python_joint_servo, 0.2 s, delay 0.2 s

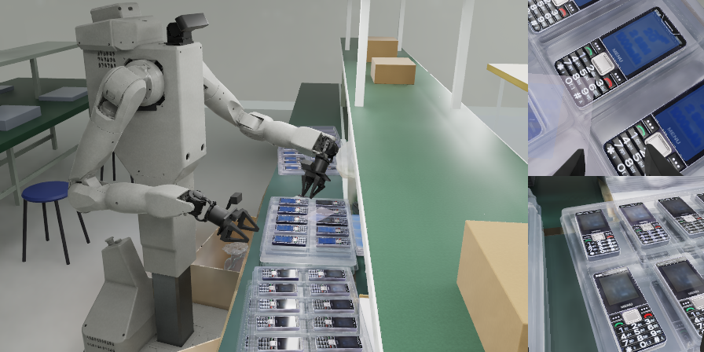R joints 30 -4 -3 125 -3 -26 1, 448 -251 171, 93 -1 -37, 0 -100 2, 89. L joints 27 43 -37 -90 1 6 84, 526 156 161, -21 -63 -74, -95 31 1, 32. Camera 996 -1664 920, -31 89 -34, 94 34 0
right.servo_j([0.532, -0.062, -0.045, 2.181, -0.054, -0.456, 0.011])
right.gripper.move(0.089)
left.servo_j([0.465, 0.743, -0.640, -1.564, 0.009, 0.111, 1.471])
left.gripper.move(0.032)

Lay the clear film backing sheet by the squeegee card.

right.gripper.move(0.090)
left.servo_j([0.577, 0.701, -0.748, -1.464, 0.005, 0.025, 1.491])
